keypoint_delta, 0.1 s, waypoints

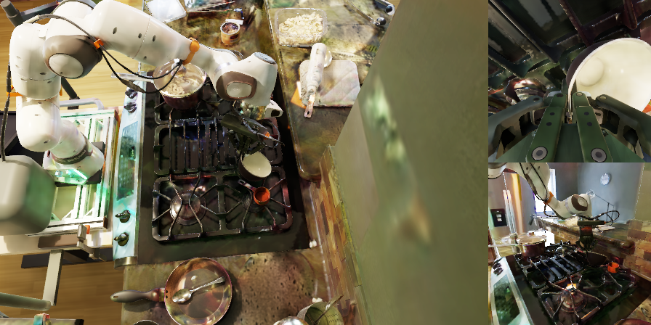R -21 1009 528, -20 88 -43, 90 -1 -43, 4. Camera 1110, -1 89 45, 100 1 0

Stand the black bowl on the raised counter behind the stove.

R487410504533514516524511520
